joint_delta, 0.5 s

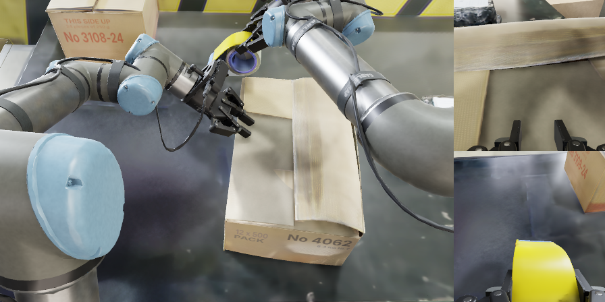R joints -74 -128 -61 -60 128 -60, 779 -69 278, 12 69 -71, 99 -13 3, 56. L joints -96 -118 -89 -73 37 104, 575 -81 180, -21 -79 -57, -97 26 0, 36. Camera 3 0 855, 59 -4 -80, -2 -100 3

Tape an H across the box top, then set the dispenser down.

R487509482485481473460 L500500500500500500501
